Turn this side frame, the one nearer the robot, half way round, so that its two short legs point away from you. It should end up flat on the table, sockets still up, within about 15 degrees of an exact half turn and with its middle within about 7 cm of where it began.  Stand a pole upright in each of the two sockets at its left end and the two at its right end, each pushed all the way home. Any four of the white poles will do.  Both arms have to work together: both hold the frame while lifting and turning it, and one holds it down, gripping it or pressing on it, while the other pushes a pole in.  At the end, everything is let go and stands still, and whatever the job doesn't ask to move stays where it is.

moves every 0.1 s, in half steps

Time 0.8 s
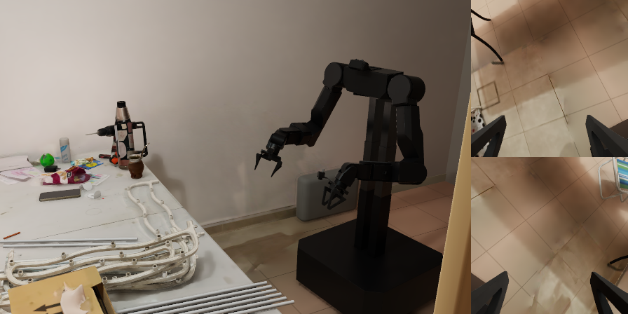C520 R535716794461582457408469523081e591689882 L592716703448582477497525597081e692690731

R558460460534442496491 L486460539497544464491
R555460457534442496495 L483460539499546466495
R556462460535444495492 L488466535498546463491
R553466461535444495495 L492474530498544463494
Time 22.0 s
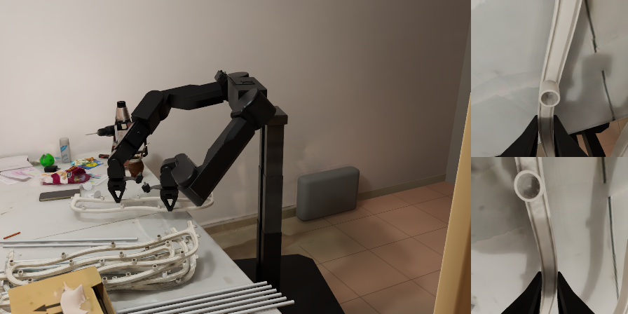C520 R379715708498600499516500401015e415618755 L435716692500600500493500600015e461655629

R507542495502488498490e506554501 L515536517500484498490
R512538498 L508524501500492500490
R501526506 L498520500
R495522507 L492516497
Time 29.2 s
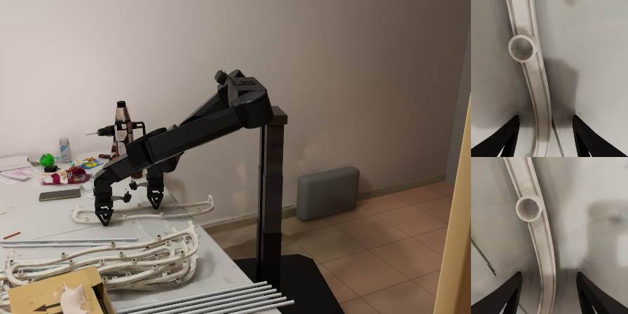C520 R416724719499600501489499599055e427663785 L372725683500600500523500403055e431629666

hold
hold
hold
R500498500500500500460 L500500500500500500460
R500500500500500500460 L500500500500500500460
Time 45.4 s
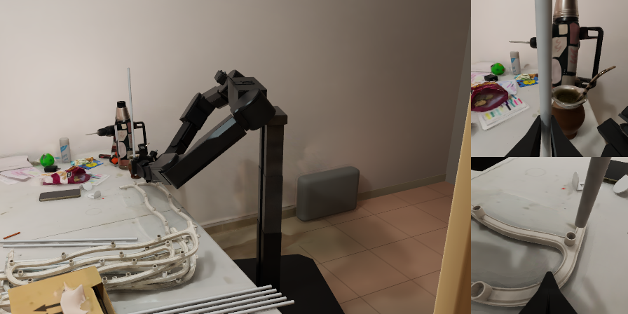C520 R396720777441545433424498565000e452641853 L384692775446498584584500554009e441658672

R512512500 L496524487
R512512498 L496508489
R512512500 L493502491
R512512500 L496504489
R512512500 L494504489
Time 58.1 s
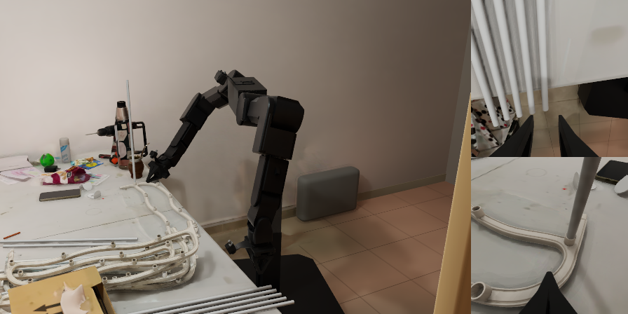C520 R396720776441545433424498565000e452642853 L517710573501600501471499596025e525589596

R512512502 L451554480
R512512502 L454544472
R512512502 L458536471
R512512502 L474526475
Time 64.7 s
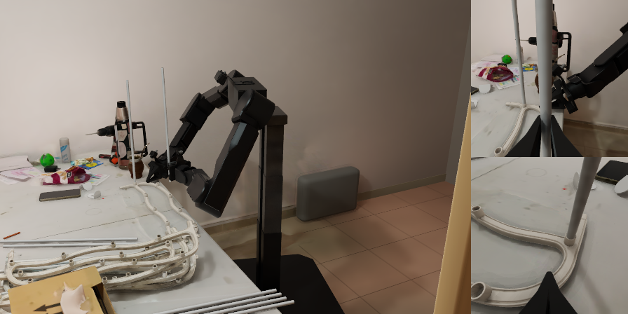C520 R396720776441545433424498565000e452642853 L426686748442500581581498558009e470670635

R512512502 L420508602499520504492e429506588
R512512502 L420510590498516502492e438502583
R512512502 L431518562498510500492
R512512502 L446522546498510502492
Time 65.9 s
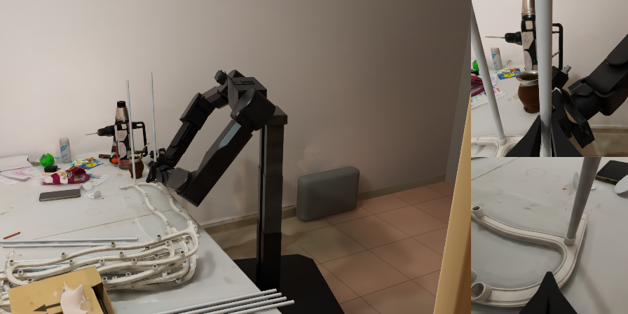C520 R396720776441545433424498565000e452642853 L409694770454498589589501546009e455671657

R512512502 L507510497
R512512502 L507510497e513512496
R512512502 L507510495e513512496
R512512502 L499506494
R512512502 L495500493
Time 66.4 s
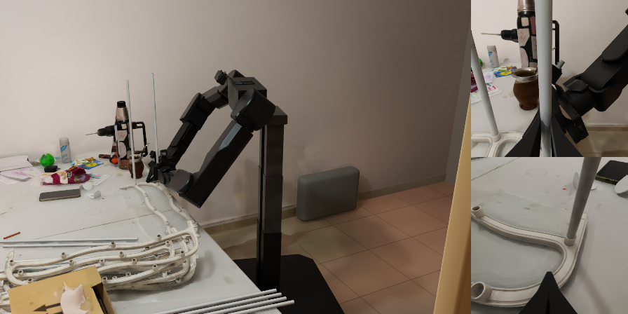C520 R396720776441545433424498565000e452642853 L411696770455498590590500545009e456672657

R512512502 L495500493
R512512502 L495500495
R512512502 L496498497
R512512502
R512512502
R512510502
R512512502 L499504496
R512512502 L499508492
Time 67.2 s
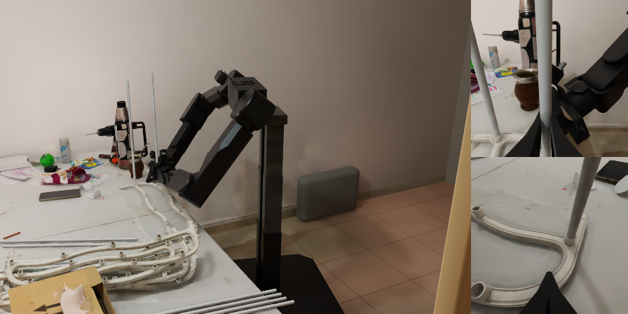C520 R396720776441545433424498565000e452642853 L410695770455498589589500545009e456672657

R512512502 L497514491
R512512502 L497516491
R512512502 L497520491
R512512502 L501522494
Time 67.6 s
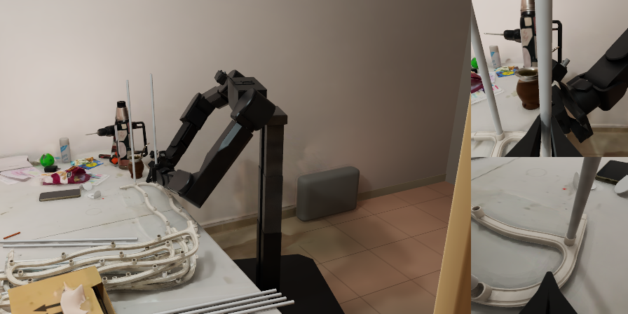C520 R396720776441545433424498565000e452642853 L409697769455498589589500545009e456672657

R512512502 L503524496
R512512502 L506524499
R512512502 L508518501
R512512502 L510512504
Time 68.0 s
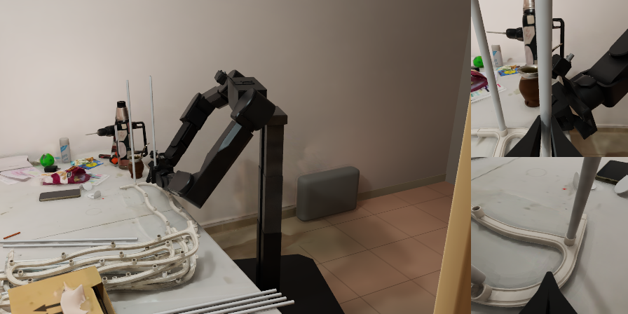C520 R396720776441545433424498565000e452642853 L409698768454497589589500546009e457673657

R512512502 L508512503
R512512502 L508512503
R512512502 L508512503
R512512502 L508512503
R512512502 L508512503
R512512502 L508512501
R512512502 L508510503
R512512502 L508510503
R512512502 L508510503
R512512502 L508510503
R512512502 L506510501
R512512502 L508510503
R512512502 L506510503
R512512502 L506510503
R512512502 L506510501
R512512502 L506510501
R512512502 L506508501
R512510502 L506502501
R512512502 L506496501
R512512502 L508492503
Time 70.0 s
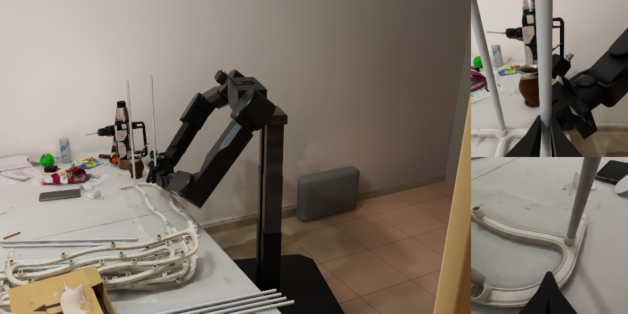C520 R396720776441545433424498565000e452642853 L409698768454498589589501546009e457673657

R512512502 L508488503
R512512502 L507488507
R512512502 L509488510
R512512502 L507490507
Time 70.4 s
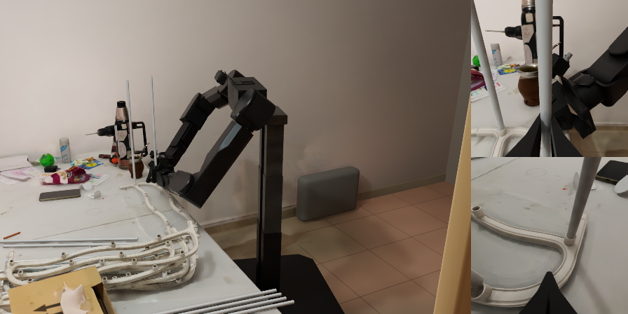C520 R396720776441545433424498565000e452642853 L409698769454499589589501546009e457673657

R512512502 L509490508
R512512502 L507490507
R512512502 L507490507
R512512502 L507490507
R512512502 L507490507
R512512502 L505490505
R512512502 L502492502
R512512502 L498492502
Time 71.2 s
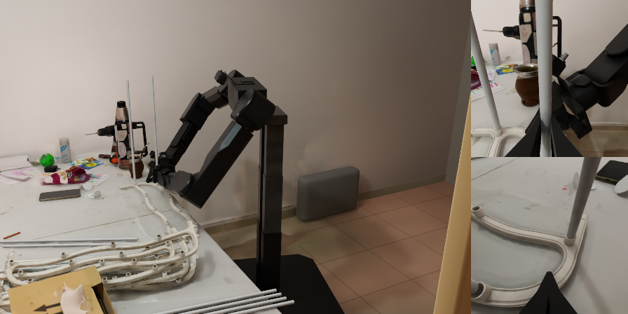C520 R396720776441545433424498565000e452642853 L410698770455499589589500545009e457673658

R512512502 L496492499
R512512502 L496492499
R512512502 L496492499
R512512502 L496492499
R512512502 L496492499
R512512502 L496492499
R512512502 L496492499
R512512502 L498496500
R512512502
R512512502
R512512502 L498500502
R512512502 L498500502
R512512502 L495504503
R512512502 L495510503
R512512502 L496514501
R512512502 L494522497
R512512502 L493518495
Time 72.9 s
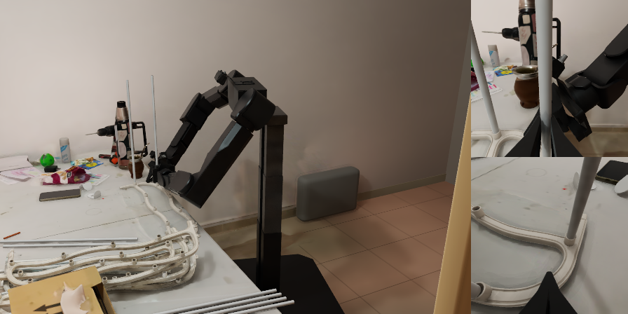C520 R396720776441545433424498565000e452642853 L410698770455498589589500545009e457673659

R512512502 L494514497
R512512502 L498510500
R512512502 L498510500
R512512502 L498510500
R512512502 L498510500
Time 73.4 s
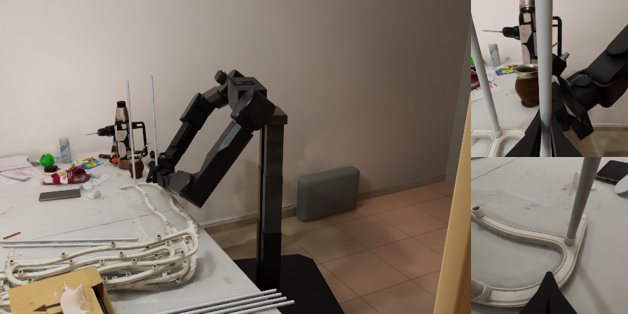C520 R396720776441545433424498565000e452642853 L410699770455498589589500545009e457673659

R512510502 L498508498
R512512502 L500508498
R512512502 L500506498
R512512502 L500506498
R512512502 L500504498
R512512502 L500504498
R512512502
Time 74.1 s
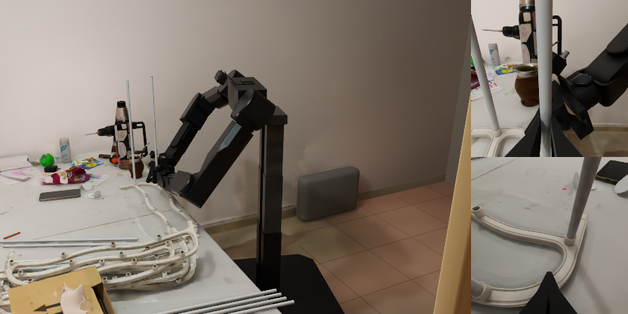C520 R396720776441545433424498565000e452642853 L410699770455498589589500545009e457673659

R512512502
R512512502
R512512502 L500510498
R512512502 L500518500
R512512502 L498526500
R512512502 L498526500
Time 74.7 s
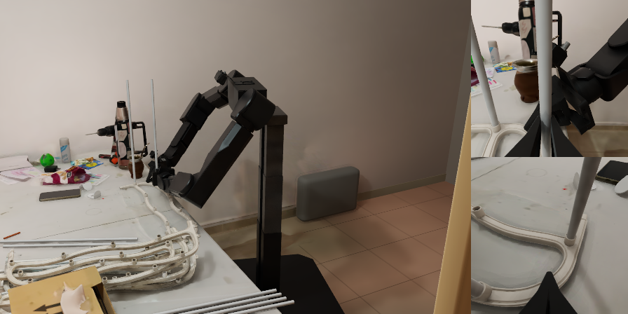C520 R396720776441545432424498565000e452642853 L410702770455498589589500545009e457674660

R512512504 L498524500
R510512502 L500526500
R512512502 L500520500
R512512502 L500518500
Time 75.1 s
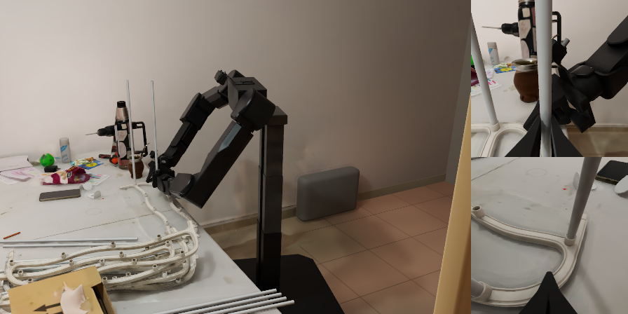C520 R396720776441545432424498565000e452642853 L410704770455496589589500545009e457674661

R512512502 L500516500
R512512502 L500516500
R510512504 L500516500
R512512502 L500516500
R512512502 L500516500
R512512502 L500516500
R512512502 L500518500
R512512502 L500516500
R512512502 L500516500
R512512504 L500516500
R512512502 L500516500
R512512502 L500518500496498497522
R512512502 L500516500496498497522
R512512502 L502514498496500497518
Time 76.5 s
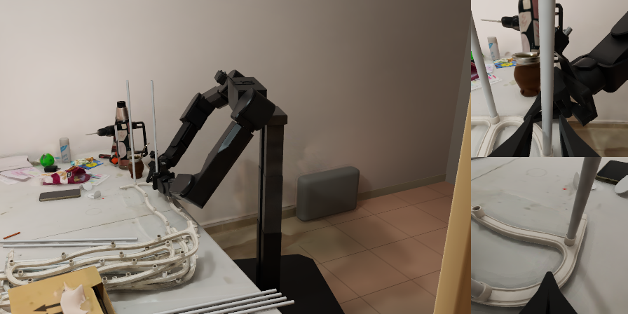C520 R396720776441545433424498565000e452642853 L410707770455499589589500545028e458675661

R512512502 L502494502
R512512502 L498488502
R512512502 L498490502
R512512502 L500490502
R512512502 L510482477
R512512502 L522470453
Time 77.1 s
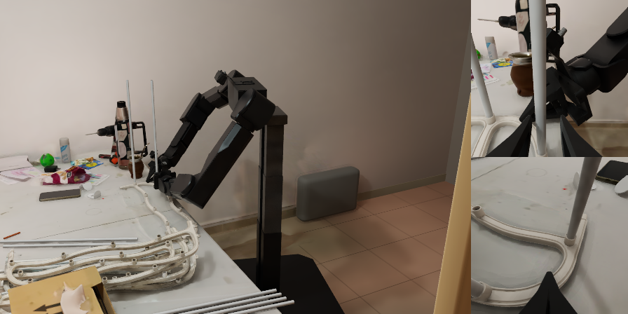C520 R396720776441545433424498565000e452642853 L412705769456499590590499544029e459675658

R512512502 L541472413499494496500
R512512502 L549484386494488489500
R512512502 L571484378495486479500
R512512502 L586484382496486475500e603494381
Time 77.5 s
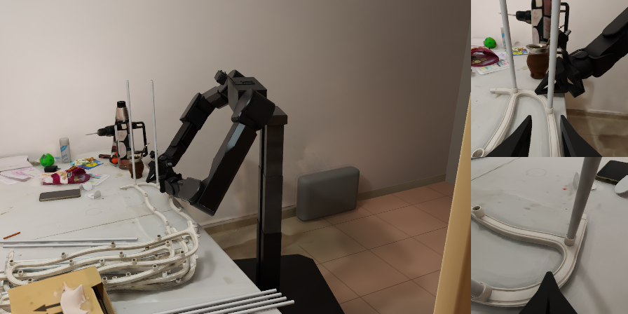C520 R396720776441545433424498565000e452641853 L421703748449509585585494552029e469672639

R512488502 L586478380496486475500e610484384
R513464504 L581478375494482475500
R543454519 L577478375494482477500
R563442535 L581476377494484477500
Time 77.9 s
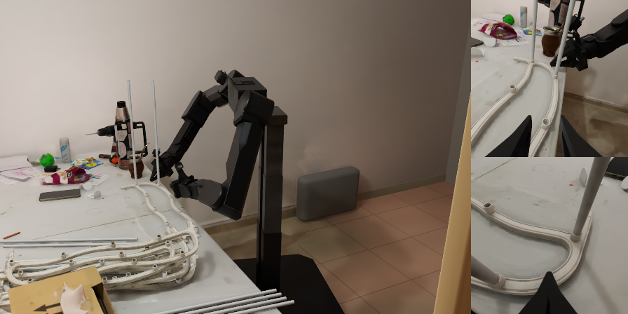C520 R402718778444548433423499564000e455639856 L436702724441523577576484563029e489666619

R593446527 L581482378492484474500
R614452507497496504500 L581482378492484474500e603416416
R609458441494484501500 L577484377490482476500e601404426
R584462398494478501500 L579484377490482474500
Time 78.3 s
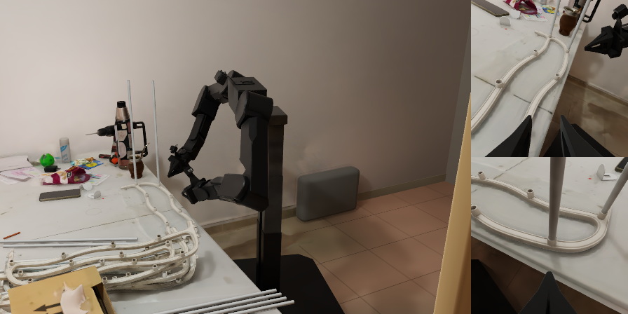C520 R423715777447551432420497560000e461636861 L451700700438539568564475573029e507649603

R560460368491476503500e490554476 L577484377490484474500
R560462356488476502500e485570465 L575484375488484476500
R557464361488480502500 L577488375486482475500
R546462366491478505500 L579488375486482473500
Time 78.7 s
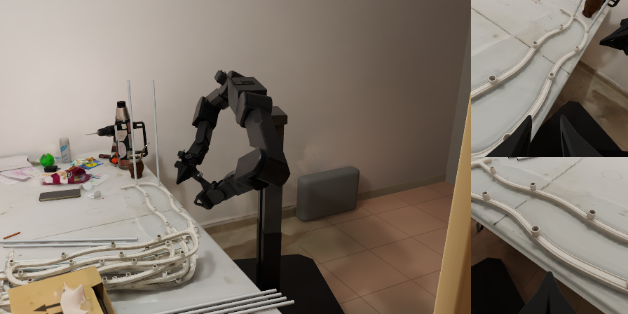C520 R436713752459551424412498547000e458649853 L464698676438554557549471582029e519624595

R553464365491478503500 L581490376488484474500
R548462366491478505500 L580492373486484473500
R538464364489478504500e475574419 L581500367484482471500
R524468364491480505500e474570409 L580502361483482471500
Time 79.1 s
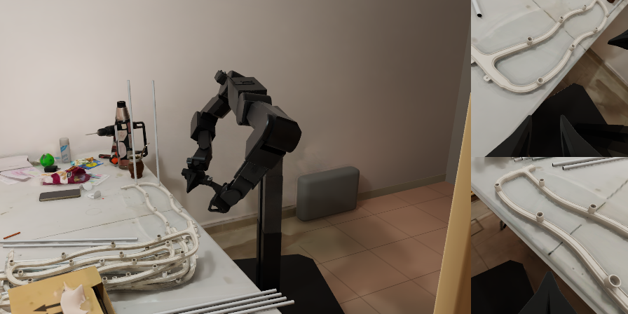C520 R449712726473550418405500531000e452664837 L479695654443567548535467588029e524598595

R498476366491494505500 L579508355481480470500
R487492368495500505500 L579508353481480470500
R476498385495502505500 L577512351479480468500e481430519
R466496401497502506500 L576514346477478466500e475444516
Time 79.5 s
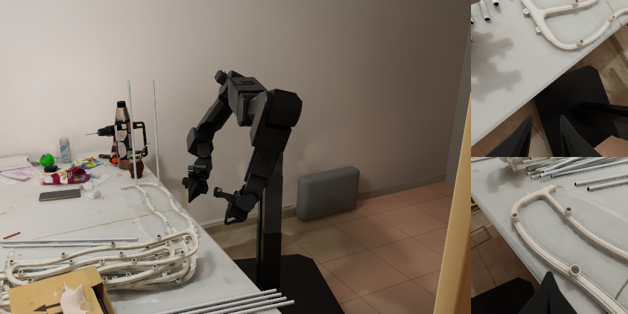C520 R452712701477548416404501527000e449677816 L494697630454582535516469594029e524583598

R460500435499504506500 L572516348478478464500
R456490448497504508500e489510454 L560514346477476468500
R458486475499506506500e493502481 L566518345477478466500
R463484492497506506500 L568516345477478466500
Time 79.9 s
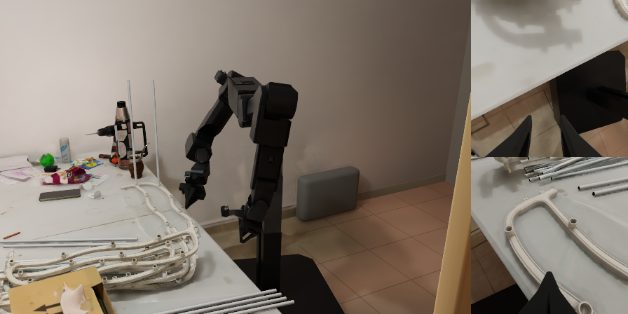C520 R450713692476549416404501528000e448680807 L506701605470594520494478597029e521580599

R471484501497504506500 L567516343477478466495
R471486503497504506500 L564516346479478466495
R473486502497504506500 L555518361481480470495
R473486504497504506500 L546520382484482475500
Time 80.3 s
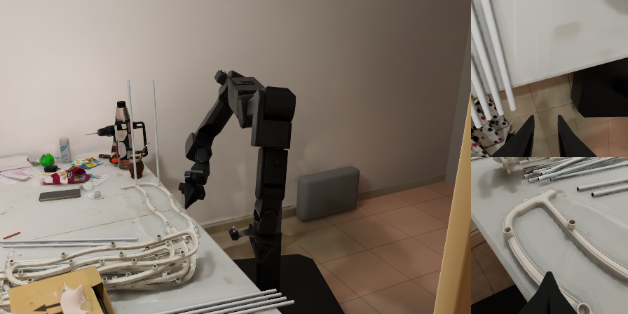C520 R449713692475548416404500528000e448680807 L519704579492600506476493597023e520583598

R479490503 L535516411489486482500
R485492504 L525510425488490486500
R488494502 L513504458493492493500
R489494502 L501502482
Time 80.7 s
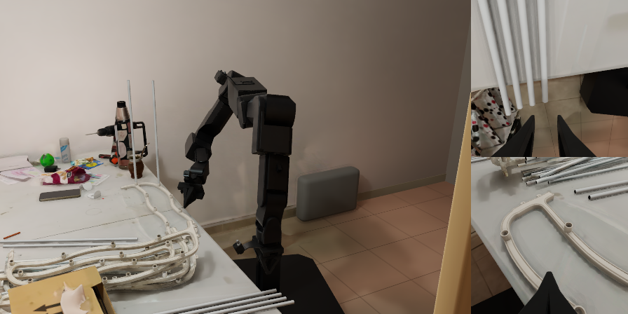C520 R448712692474547416404500529000e448680807 L524706568500600501470500595023e520587596

R491496503 L501502494
R495498503 L501502496
R497500504 L501502496
L501502496
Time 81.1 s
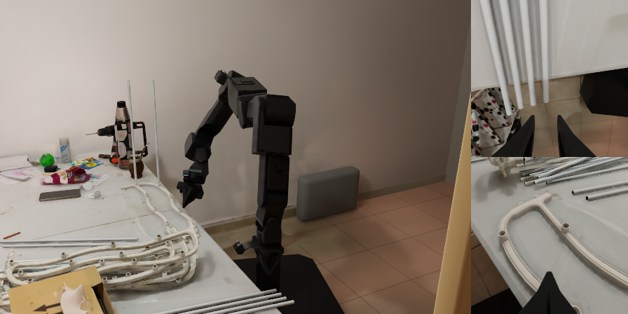C520 R447712692474547416404499529000e447680807 L524706568500600500470500595023e520587596

hold
hold
hold
hold
R505518493 L485518495
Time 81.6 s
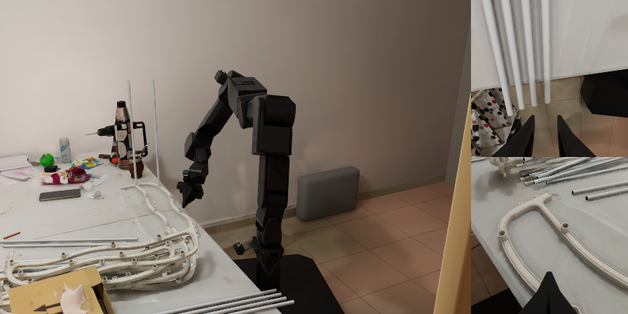C520 R447712692473547416404499529000e447680807 L523706567501600500470500595023e520588596

R512538486 L467534489
R517548485503498496500 L451548488
R523542484503496496500 L448548483
R528532488501496494500 L451540480
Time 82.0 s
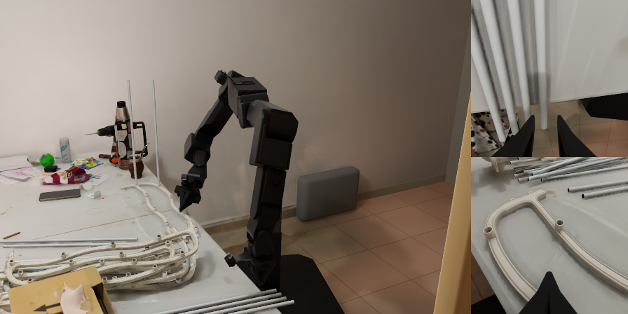C520 R444716691471546416405496530000e447680806 L517716566502600502469499595023e521597595

R526530492501498494500 L457534479497502506500
R523526496501498494500 L474524484
R525526496501498494500 L482516489
R525530498503498492500 L489510492
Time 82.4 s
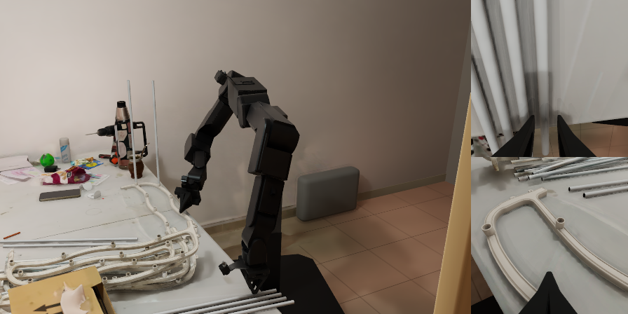C520 R444718691472544415405496530000e448681806 L513721564500600501469499595023e523603594

R524536500503498492500 L489512494
R524534500503500492500 L491514494
R524536502506500491500 L492514497
R526536502508500491500 L492514497
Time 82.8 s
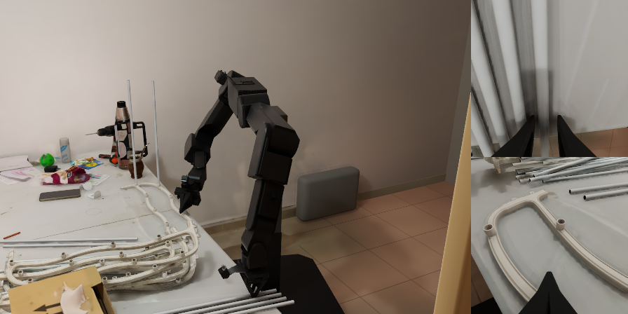C520 R444717691472543414404495529000e448681806 L513724564500600501469499595023e523606594

R524536504508500491500 L493514495
R524536502506500491500 L491508494
R524534502506500491500 L492504497
R524534504507500493500 L492504497
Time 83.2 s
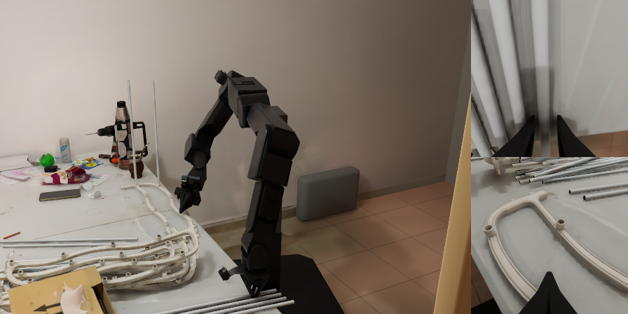C520 R444717691472543414405496529000e448681806 L513725564501600502470499595022e523607594

R524534504507500493500 L492504497
R524534504507500493500 L492504497
R524534504507498493500 L492504497
R524534504507498493500 L492504497
R524534504507500493500 L492504497
R524534504507500493500 L492504497
R524534504507498493500 L492504497
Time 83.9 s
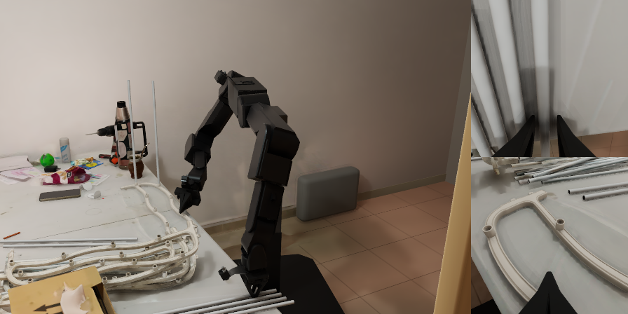C520 R444717691471543414405496530000e448681806 L513725564501600502470499595022e523607594

R523534506507498493500 L492504497
R523534506507498493500 L492504497
R523536506507498493500 L492504497
R500500500500500500500 L500500500500500500500
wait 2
R504502499
R506506499
R510508500503498496500
R512512500
R512514500
R516518501503500496500
R518522503505500495500
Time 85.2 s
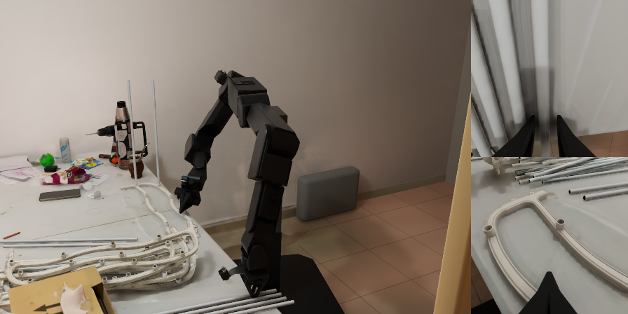C520 R444717691472543414405496530000e448681806 L513725564501600502470499595022e523607594

R522526502505498493500
R524530502505498493500
R526532502505498493500
R530536503508498491500
R528536503508498491500
R528536503508498491500
R528536505508498491500
R527536507508498491500
R528536505508498491500
R528536505507498493500
R525536506507500493500
R527536507507498493500
R528536505507498493500
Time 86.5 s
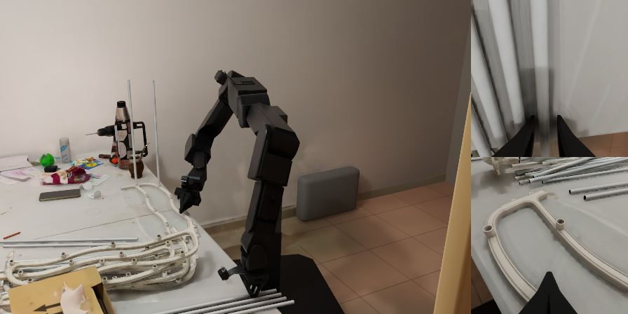C520 R444717690472543414405497530000e448681806 L512725564500600502470499595022e523607594

R527536507507498493500
R527536507507498493500
R527536507507498493500
R527536507507498493500
R500500500500500500500
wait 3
R502486498
R504474499
R517470493500498498500
R529470484499498496500
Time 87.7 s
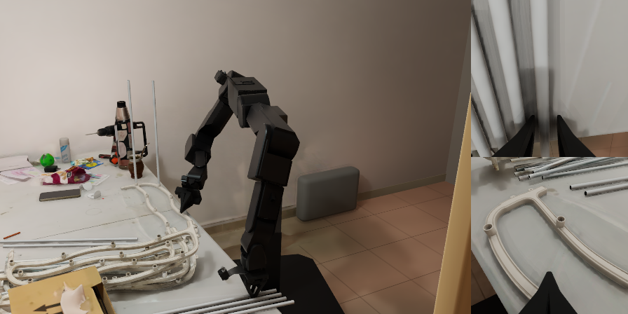C520 R445717691472547416405498531000e448681805 L512725564500600502470499595022e523607594

R537476482499496496500
R540478476
R534480479496496497500
R525484486
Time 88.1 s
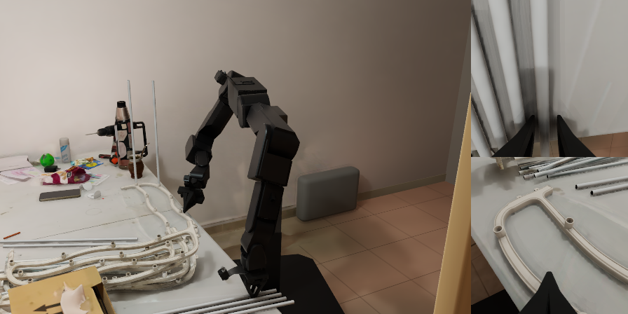C520 R448716689473549417405498530000e449682804 L512725564500600502470499595022e523607594

R518484489494498499500
R516484488494498499500
R518484491494498499500
R518484489494496499500
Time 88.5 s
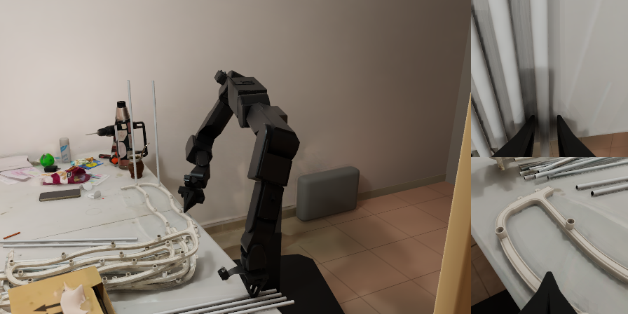C520 R449716689473549417405498530000e449682803 L512725564500600502470499595022e523607594

R515488492
R505492495
R502496498
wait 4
R507514495
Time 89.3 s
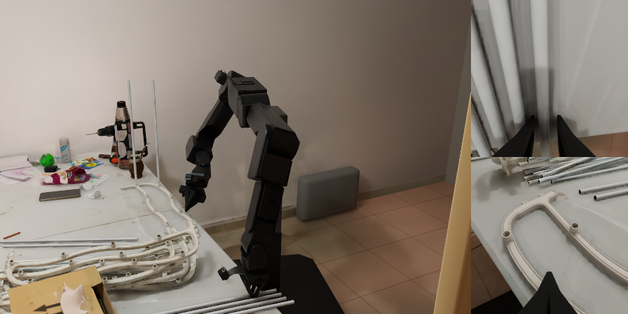C520 R450714688474547416404499529000e449683803 L512725564500600502470499595022e523607594

R512528490
R511534492
R500536502
R489528508
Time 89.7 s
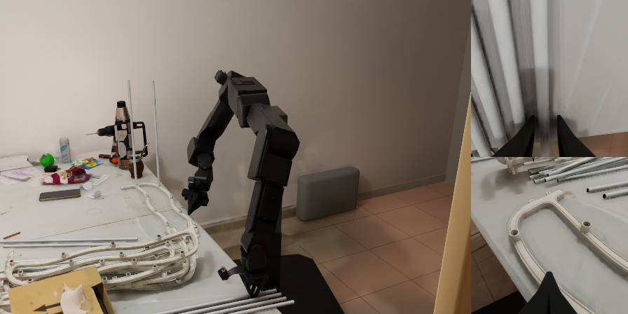C520 R453717686475546415404500528000e451684801 L512725564500600502470499595022e523607594

R489524508
R490526511
R490528511
R490530513
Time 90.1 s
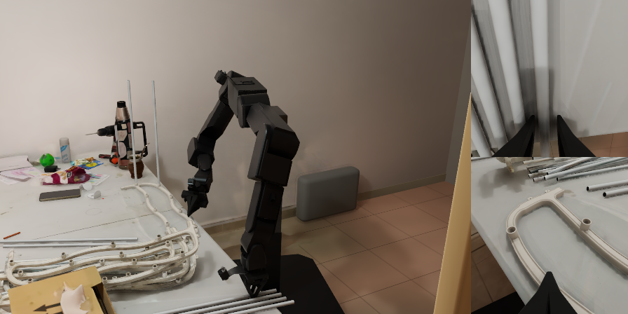C520 R452719686475545414404500528000e451684801 L512725564500600502470499595022e523607594

R490530514
R490524513
R492520513
R492518511
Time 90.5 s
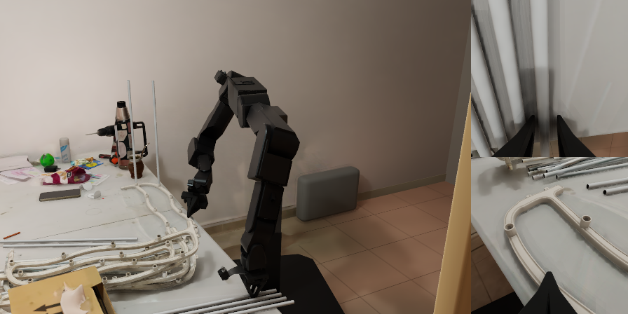C520 R452720686475545414404499528000e451684801 L512725564500600502470499595022e523607594

R492518511
R492518513
R492518513
R492516509
R494514509
R494514509
R494514509
R494514509
R494512509
R494512509
R494512509
R494512509
R494512509
R494512509
R494512509
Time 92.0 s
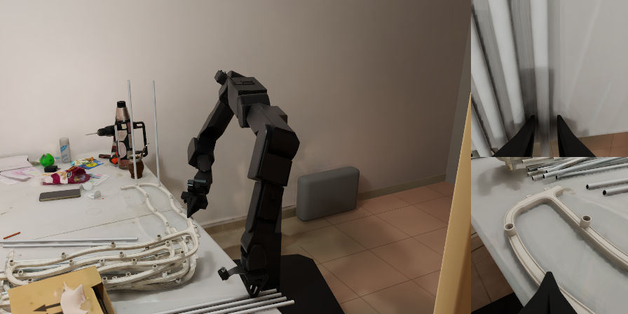C520 R452720686475545414404499528000e451684801 L512725564500600502470499595022e523607594

R494512509 L500500500500500500478
R494512509 L500500500500500500478
R494512509 L500500500500500500490
R494512509 L500500500500500500492
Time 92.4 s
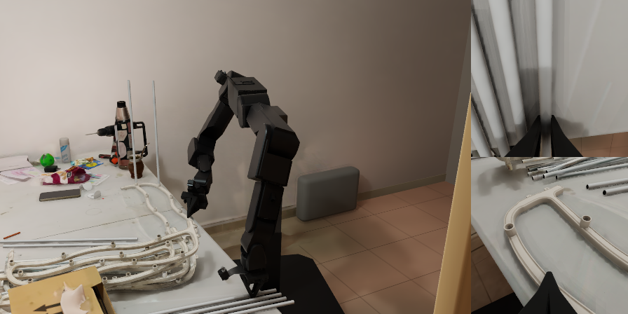C520 R452720686475545414404499528000e451684801 L512725564500600502469499595009e523607594

R494512509 L500500500500500500492
R494512509 L500500500500500500492
R494512509 L512474504497500504492
R494512509 L525446508496502510492
R494512509 L538426512493502519492
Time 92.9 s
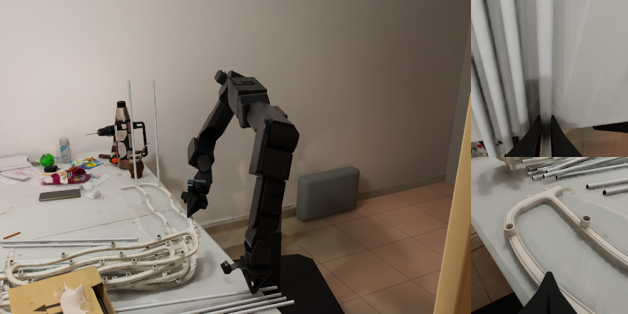C520 R452720686475545414404499528000e451684801 L514720564492600498470500595009e522602594

R494512509 L543422511489502529492
R494512509 L543434523490500535492
R494512509 L542446529489500543492
R494512509 L532452540489500545492
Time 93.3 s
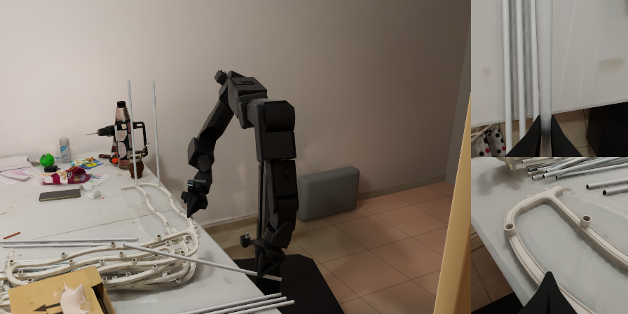C520 R452720686475545414404499528000e451684801 L518706565459590486471501596009e519592595

R494512509 L526456549489502541492
R494512509 L491460590496510536492
R494512509 L467464624501518529492
R494512509 L439466646505518529492
